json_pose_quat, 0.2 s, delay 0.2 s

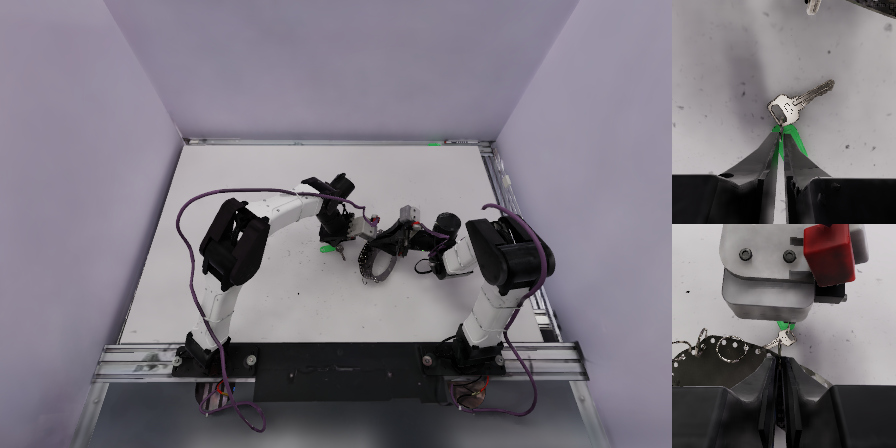R 294 -98 91, 16 99 -4, 99 -16 -1, 2. L 321 5 32, -9 -38 -92, -98 18 3, 6. Camera -110 11 854, 52 -1 -86, -1 -100 0
{"right": {"position": [0.294, -0.098, 0.091], "rotation": [0.453, -0.550, -0.466, -0.525], "gripper": 0.002}, "left": {"position": [0.321, 0.005, 0.032], "rotation": [0.159, 0.631, -0.750, 0.117], "gripper": 0.006}}

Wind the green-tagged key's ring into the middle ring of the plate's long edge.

{"right": {"rotation": [0.452, -0.550, -0.466, -0.526], "gripper": 0.000}, "left": {"position": [0.324, 0.009, 0.032], "rotation": [0.143, 0.642, -0.745, 0.114], "gripper": 0.007}}
